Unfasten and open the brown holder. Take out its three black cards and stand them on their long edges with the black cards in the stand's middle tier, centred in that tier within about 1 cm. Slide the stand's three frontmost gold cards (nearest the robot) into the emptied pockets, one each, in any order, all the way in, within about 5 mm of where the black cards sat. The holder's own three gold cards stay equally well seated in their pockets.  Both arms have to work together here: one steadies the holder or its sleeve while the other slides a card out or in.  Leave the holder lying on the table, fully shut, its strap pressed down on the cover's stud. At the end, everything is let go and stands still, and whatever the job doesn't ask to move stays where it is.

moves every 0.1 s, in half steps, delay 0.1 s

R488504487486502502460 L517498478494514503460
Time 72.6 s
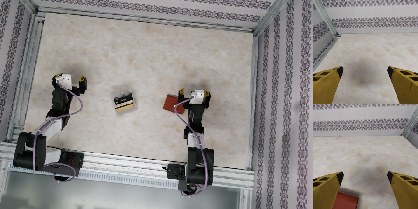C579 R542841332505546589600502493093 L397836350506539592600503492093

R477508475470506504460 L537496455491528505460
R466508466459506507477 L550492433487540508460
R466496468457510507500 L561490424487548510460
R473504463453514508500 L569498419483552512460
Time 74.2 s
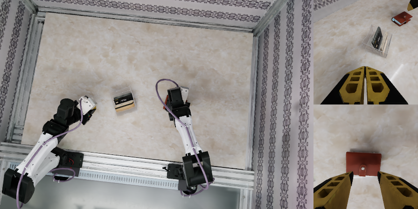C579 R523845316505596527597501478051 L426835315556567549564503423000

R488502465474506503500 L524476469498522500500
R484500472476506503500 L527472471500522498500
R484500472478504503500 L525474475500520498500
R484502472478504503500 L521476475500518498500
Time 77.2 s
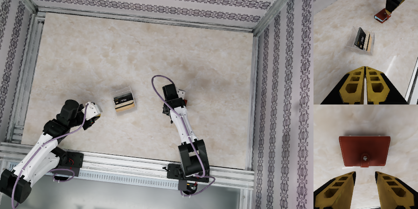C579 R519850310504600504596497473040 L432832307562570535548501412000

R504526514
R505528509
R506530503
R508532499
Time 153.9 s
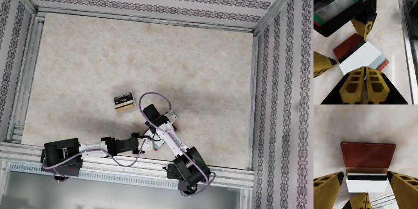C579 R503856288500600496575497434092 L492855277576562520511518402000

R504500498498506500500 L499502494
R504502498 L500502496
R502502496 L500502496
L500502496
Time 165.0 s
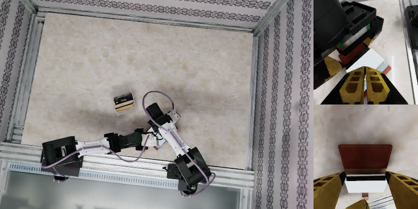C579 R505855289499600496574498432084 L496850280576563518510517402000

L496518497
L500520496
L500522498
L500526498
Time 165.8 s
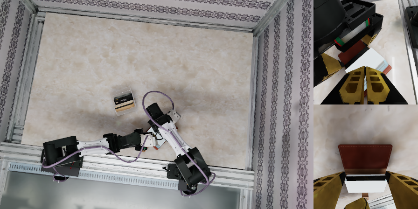C579 R505855289499600496574498432084 L496851280577561519510517402000

L489536495
L494532497
L494528497
L496526497
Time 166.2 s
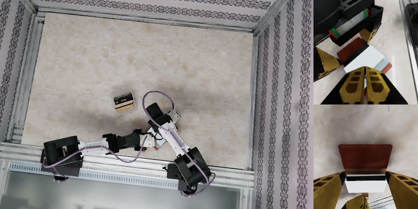C579 R505855289499600496574498432084 L495852280577561519510517402000

L496528497499500506500
L496528497499500506500
L496528497499500506500
L496524497499500506500
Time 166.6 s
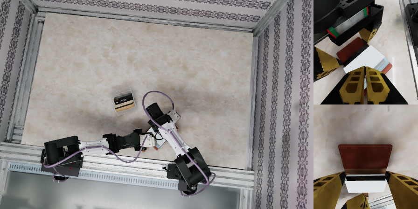C579 R505855289499600496574498432084 L495853280577561519510517402000

L498514498
L496512497
L496512497
L494512497
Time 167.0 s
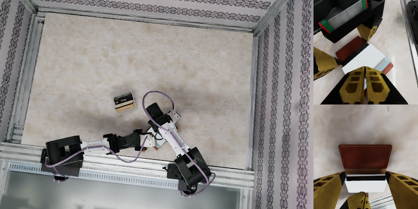C579 R505855289499600496574498432084 L495854280577561519510517402000

L494510497
L494510497
L494510497
L494510497
L494510497
L494510497
L494510499
L494510499
L496510498
L496510497
L496510498
R502500504 L496510498
R505500507 L496510498
R505498509 L496508498
R508498513 L496508498
R510498515 L494510499
R512498519 L494510499
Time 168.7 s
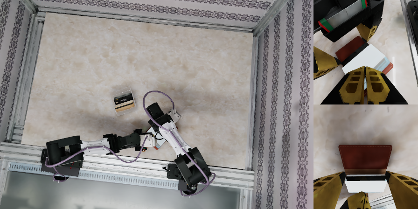C579 R506855289499600496574498432084 L495854280577561519511517402000

R510498517 L494510499
R508498515 L494508499
R504498514 L494508499
R504498514 L494508499
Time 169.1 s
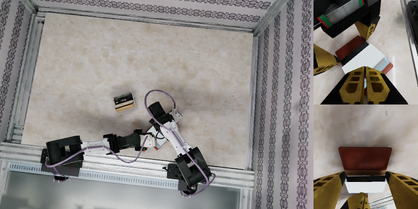C579 R507855290498600496573498432084 L495854280577561519511517402000

R504498514 L494508499
R504498514 L496508498
R501498512 L496506500
R501498512 L496506500
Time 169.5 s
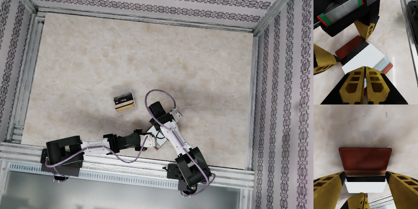C579 R507855290498600496574498432084 L495854280577561519511517402000

R501500510 L496506498
R501500508 L496506500
R500502504 L496504500
L498504500
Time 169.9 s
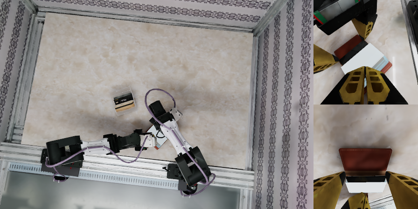C579 R507855291498600496574498433084 L495854280577561519511517402000

L498504500
L498504500
L498504500
L498504500
L498504500
L498504500
L498504500
L494508499
L492514499
R505500505 L492514499
R509500509 L492512499
R512500513 L492512499
R514500516 L492512499
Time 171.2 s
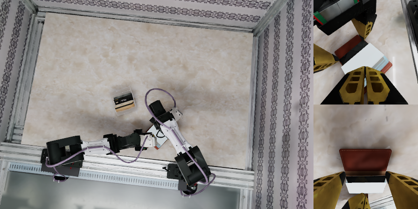C579 R508855291499600496574498432084 L495854280577561519511517402000

R509502511 L490512499
R507502509 L490512499
R507504507 L492512499
R502504504496496502500 L492512499
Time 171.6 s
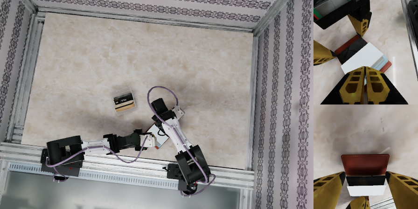C579 R510855294501600497572498431085 L495854280577561519511517402000

R498504498496494502500 L492512497
R493504493495494505500 L492512497
R493504493495494505500 L492512497
R491504493495496505500 L492512497
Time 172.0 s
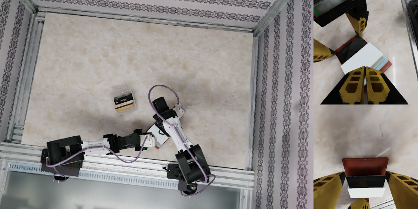C579 R511855295502600498572497431085 L495854280577561519511517402000

R491504493495496505500 L492512497
R491504493495496505500 L492512497
R491504493497498506500 L492512497
R491504493497498506500 L492512497
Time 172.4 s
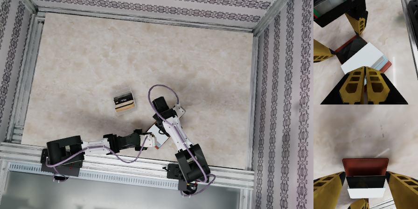C579 R511855295502600497573497432085 L495854280577561519511517402000

R491502493497498504500 L492510497
R493502493 L492512499
R493502493 L492512497
R493502495 L492512497
R493502495 L492512497
R495502495 L492512499
R496502497 L492512497
R498502496 L492512497
R498502496 L492512499
R498500496 L492512499
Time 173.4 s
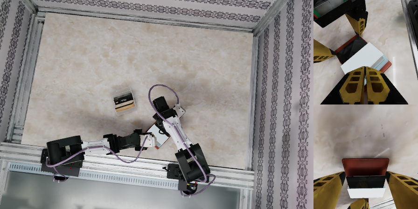C579 R511855295501600497573497432085 L495854280577560519511517402000

R498500496 L492512497
R498502496 L492512497
L492512499
L492510499
L492512497
L492512497
L492512499
R506492499 L492510499
R513484505 L492512499
R515466510 L492510497
R518446512 L492512497
R512430515512490497500 L492512499
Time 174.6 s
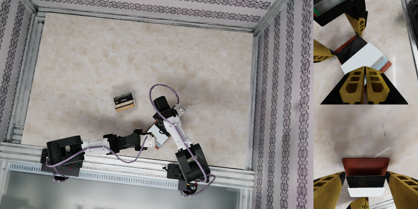C579 R511855295499600495574498432085 L495854280577560519511517402000

R508418515525480491500 L492512497
R504410518537470489500 L490514497
R504402520545464487500 L488516497
R493410525548462484500 L478500499497500508500
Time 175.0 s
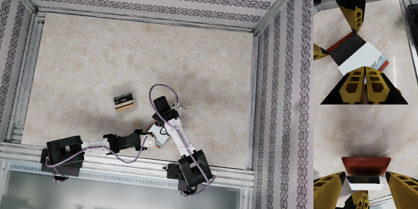C579 R510848296498600502579502439085 L496853281579558520511518402000

R485420530548462484500 L468486498497500510500
R471436542550462484500 L450476500495498511500
R461446557552464484500 L438462505497498508500
R460454569555470485500 L425456513498494500500
